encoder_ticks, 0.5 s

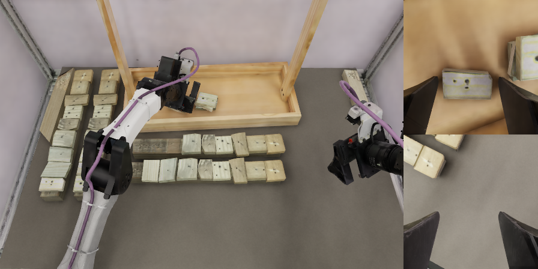R joints -18 73 65 -48 -31 -39, 312 -332 197, 60 35 -72, 51 -86 0, 80. L joints -19 155 141 -36 0 1, 605 95 23, 58 -22 -78, -35 -94 0, 84. Camera -20 6 875, 51 1 -86, 1 -100 -1
1843,2881,2786,1506,1693,1603,80,1832,3811,3651,1635,2052,2058,84

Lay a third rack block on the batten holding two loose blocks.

1843,2881,2786,1506,1693,1603,80,1832,3809,3659,1618,2051,2062,33
